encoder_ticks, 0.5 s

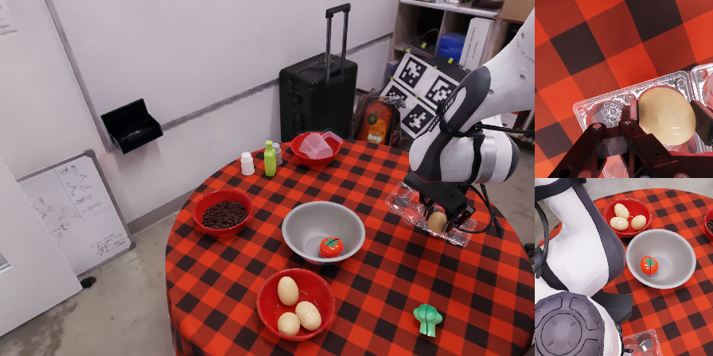R joints -4 45 -18 -120 37 161 50, 490 -234 38, 0 0 -100, 98 -20 0, 46. Camera 292 494 718, 59 -51 -62, -68 -73 -5
2002,2565,1848,679,2464,3878,2612,46

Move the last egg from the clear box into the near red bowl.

2084,2465,1786,612,2426,3835,2666,6
